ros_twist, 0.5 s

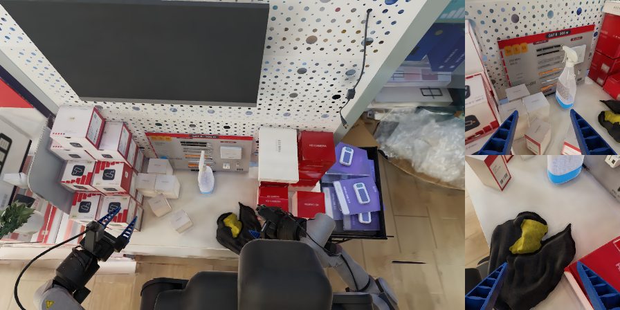R 279 -28 130, 26 60 -76, 88 -47 -7, 80. L 244 400 320, 87 -41 -26, -43 -90 1, 59. Camera 78 55 1200, 41 2 -91, 5 -100 0

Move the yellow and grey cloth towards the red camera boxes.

right_twist: {linear: {x: -0.033, y: 0.084, z: -0.042}, angular: {x: -0.13, y: -0.02, z: -0.12}}
right_gripper: {position: 0.081}
left_twist: {linear: {x: 0.000, y: 0.000, z: 0.000}, angular: {x: 0.00, y: 0.00, z: 0.00}}
left_gripper: {position: 0.060}
